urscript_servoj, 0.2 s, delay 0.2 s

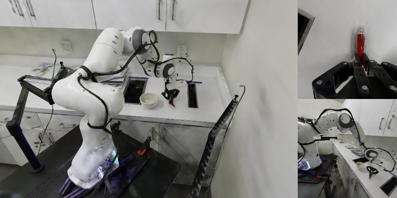R joints 18 63 -18 -84 12 139 -56, 664 8 16, -9 -15 -98, -81 59 -1, 13. Camera -334 -480 878, 66 45 -60, 55 -83 -1
servoj([0.3086, 1.0945, -0.3087, -1.4674, 0.2107, 2.4225, -0.9742])
rq_move(218)

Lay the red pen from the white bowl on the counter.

servoj([0.3050, 1.0955, -0.3063, -1.4531, 0.2108, 2.3950, -0.9790])
rq_move(245)
